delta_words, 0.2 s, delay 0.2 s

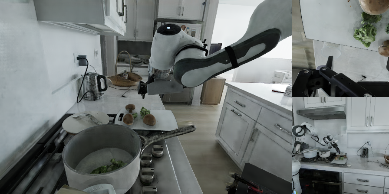R 44 243 649, -6 85 53, -98 5 -20, 87. Camera 408, 2 35 94, 100 -5 0

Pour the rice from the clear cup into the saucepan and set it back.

R right 21 down 23 away 54 tipaway 4 cw 8 tipleft 3
